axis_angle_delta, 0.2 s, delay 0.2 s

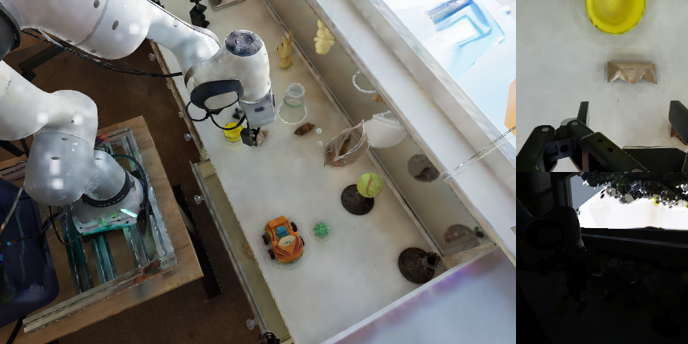R 443 -33 84, 10 -2 -99, 79 60 7, 78. Camera 236 -462 877, 17 37 -91, 91 -42 0

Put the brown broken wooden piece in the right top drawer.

position: 0.5 1.6 -1.8; rotation: 0.21 0.83 -0.51 6.2; gripper: 7.8
